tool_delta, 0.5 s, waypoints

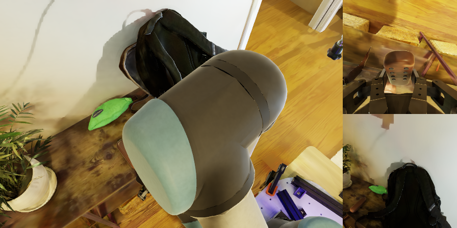R -76 853 207, -25 95 19, -60 0 -80, 41. Camera 1226, 0 87 49, 100 0 0

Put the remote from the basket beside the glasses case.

R380554544499459498460
